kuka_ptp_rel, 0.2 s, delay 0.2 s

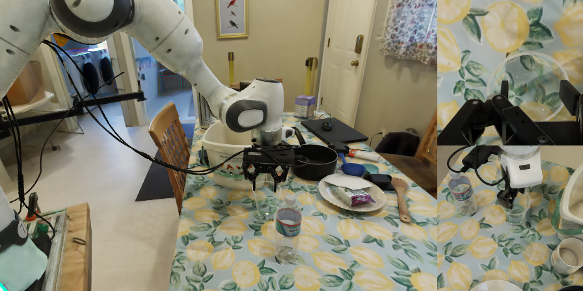R joints 13 45 -10 -97 11 141 -56, 666 43 116, 0 0 -100, -83 56 0, 57. Camera 286 -528 600, 34 84 -43, 91 -40 -6

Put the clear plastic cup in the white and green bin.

PTP_REL {A1 -0.02, A2 0.02, A3 0.05, A4 0.00, A5 -0.05, A6 0.04, A7 0.06}
GRIP(56.8)
